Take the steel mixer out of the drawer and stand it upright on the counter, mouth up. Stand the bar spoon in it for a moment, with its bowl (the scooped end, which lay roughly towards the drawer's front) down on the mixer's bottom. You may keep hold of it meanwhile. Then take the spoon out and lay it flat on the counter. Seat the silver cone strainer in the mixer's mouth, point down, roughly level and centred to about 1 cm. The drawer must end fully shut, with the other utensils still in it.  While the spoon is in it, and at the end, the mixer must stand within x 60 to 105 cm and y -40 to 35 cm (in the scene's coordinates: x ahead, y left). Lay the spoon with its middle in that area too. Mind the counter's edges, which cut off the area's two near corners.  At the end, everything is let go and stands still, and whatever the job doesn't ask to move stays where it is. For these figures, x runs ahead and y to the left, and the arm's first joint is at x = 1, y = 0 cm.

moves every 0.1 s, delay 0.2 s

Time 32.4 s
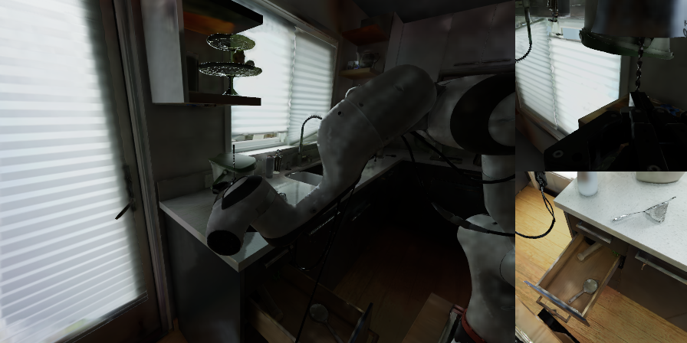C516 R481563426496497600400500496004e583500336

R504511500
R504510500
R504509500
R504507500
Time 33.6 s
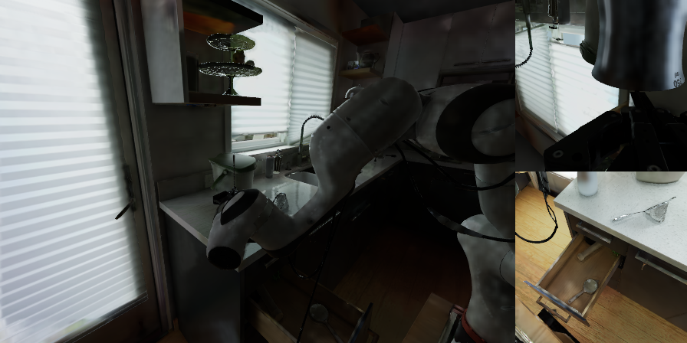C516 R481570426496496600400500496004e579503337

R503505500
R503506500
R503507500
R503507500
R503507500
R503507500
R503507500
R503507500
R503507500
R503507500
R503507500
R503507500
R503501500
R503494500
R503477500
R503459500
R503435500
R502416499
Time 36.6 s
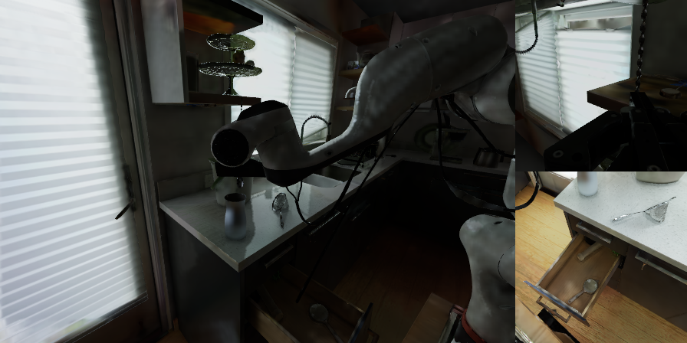C516 R489523433499512599400498499004e603490337

R531512517478497500497
R532515516477497500497
R527512513480497500497
R525516514480497501497
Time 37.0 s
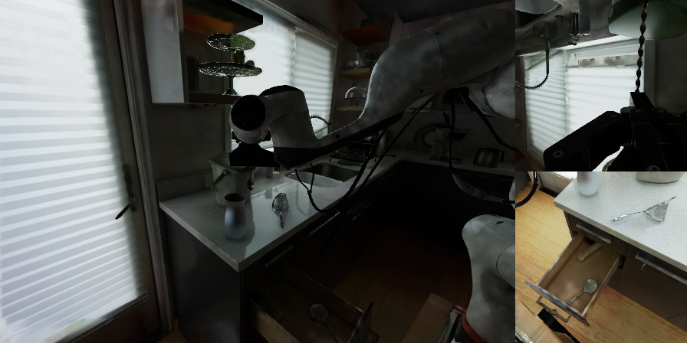C516 R498528441501533594400499501004e609488338

R522522514479497501497
R517522511480497501497
R512527512481497501497
R507530511481497502497
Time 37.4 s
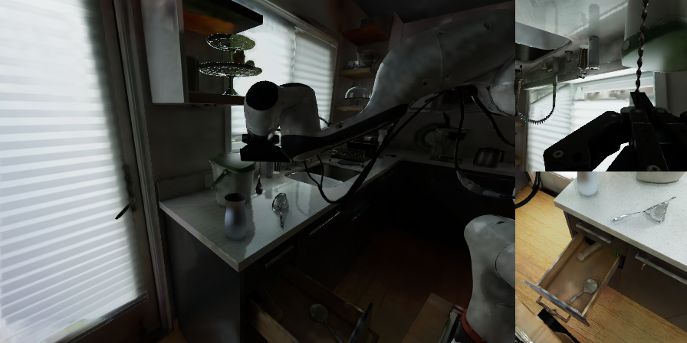C516 R505535446502548588400499503004e612487339

R503536512481497502497
R498526509486497502497
R496527511487497502497
R494529511486497502497
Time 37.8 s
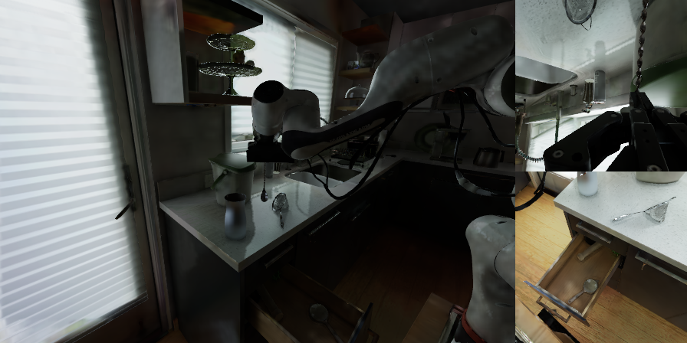C516 R510547450503565576400500504004e611488341

R493534513484497503497
R493525514487497503497
R492524517487497503497
R490525517487497503497
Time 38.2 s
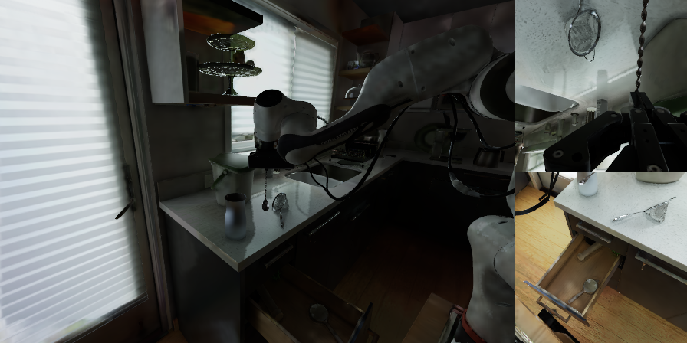C516 R511560452503575566400500504004e608489344

R489529518485497503497
R489522517489497503497
R488523519489498503497
R488525519488498504497
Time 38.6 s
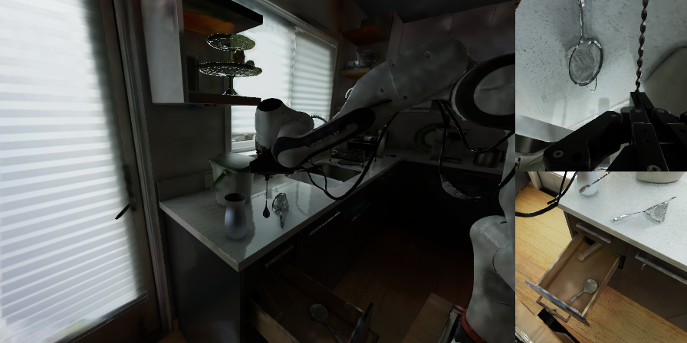C516 R512572455504584554400501505004e603492348

R488529520486498504497
R488521519489498504497
R487522520489498504497
R486524519488498504497
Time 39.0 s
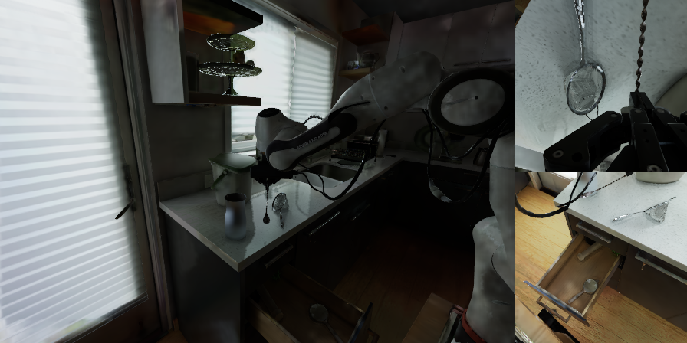C516 R513584458504591542400502506004e597495353

R486528519486498504497
R487521517488498503497
R487523516488498502497
R485523514487498502497
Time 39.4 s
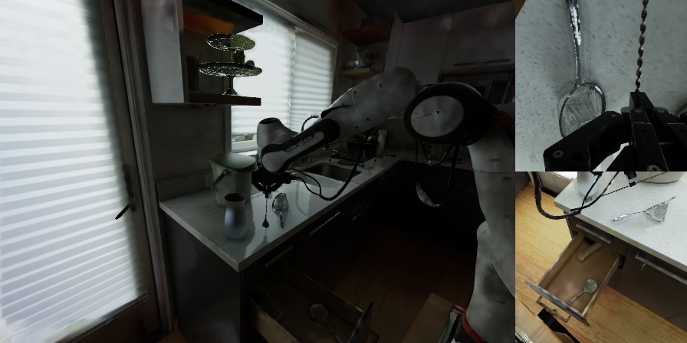C516 R513595462503595530400501507004e592501359

R484524512486498503497
R484517512489498503497
R483513511491498503497
R482508508492498503497
